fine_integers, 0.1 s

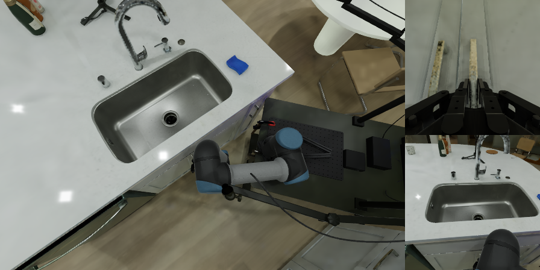R 452 -129 459, 21 -73 -65, 96 27 1, 13. Camera 487 121 1781, -10 -29 -95, -94 34 0
45242,-12941,45923,14287,18835,-6573,1305

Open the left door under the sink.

44577,-8685,46022,15374,18157,-7147,1297
